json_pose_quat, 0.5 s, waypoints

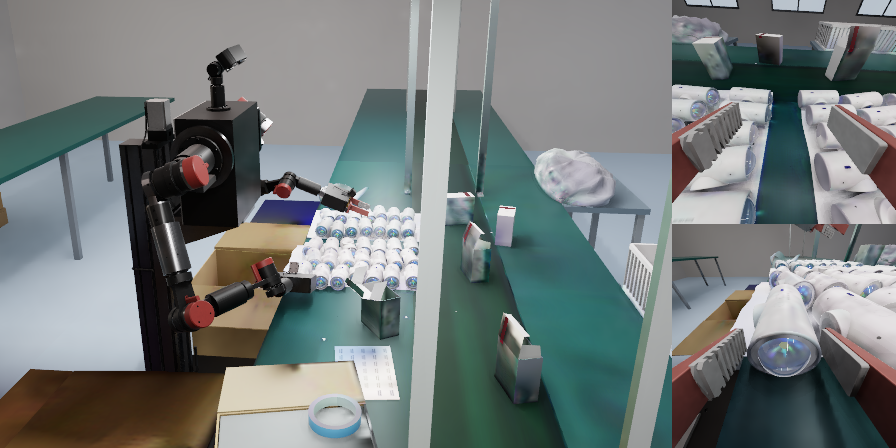R 214 28 30, 5 95 -29, 100 -5 1, 59. L 396 408 131, 93 1 -36, 2 -100 2, 70. Camera 530 -1771 871, -10 93 -34, 99 11 0
{"right": {"position": [0.214, 0.028, 0.030], "rotation": [0.407, -0.582, -0.556, -0.433], "gripper": 0.059}, "left": {"position": [0.396, 0.408, 0.131], "rotation": [0.004, 0.826, 0.014, 0.564], "gripper": 0.070}}

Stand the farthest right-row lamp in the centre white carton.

{"right": {"position": [0.214, 0.028, 0.026], "rotation": [0.408, -0.585, -0.552, -0.432], "gripper": 0.009}}
